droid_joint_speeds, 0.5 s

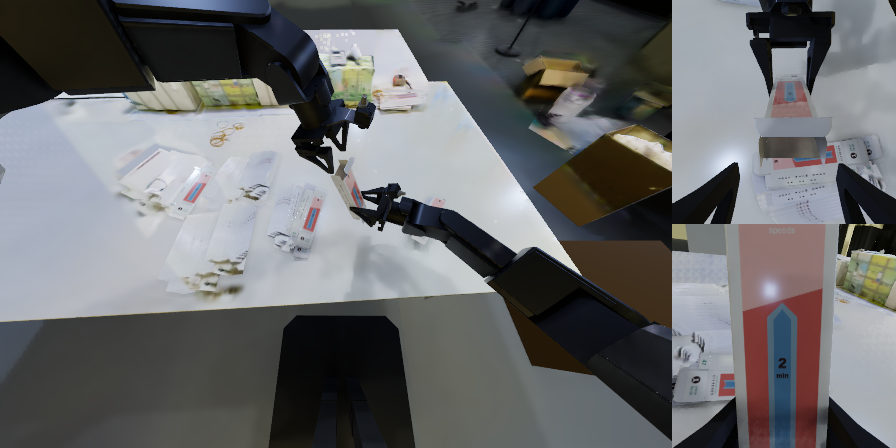R joints -22 31 44 -86 -25 31 -7, 533 -31 136, 40 91 -9, 91 -39 13, 48. L joints 94 -27 -101 88 71 -49 -48, 541 28 280, -1 -35 -94, -91 39 -14, 63. Torso joints 20. Base. Camera 217 25 555, 50 0 -86, 0 -100 0

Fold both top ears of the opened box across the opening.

[0.00, 0.00, 0.00, 0.00, 0.00, 0.00, 0.00, 0.65, -0.05, 0.02, 0.00, -0.01, -0.05, 0.01, 0.00, 0.36, 0.000, 0.000, 0.000, 0.000]
